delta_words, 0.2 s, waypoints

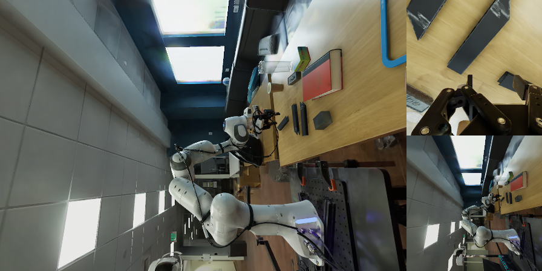R 1169 411 -446, 15 97 -17, 83 -3 55, 66. Camera 516, 96 -4 -28, 4 100 0

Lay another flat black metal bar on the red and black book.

R left 24 down 8 away 12 tipaway 9 cw 27 tipleft 4 open 1
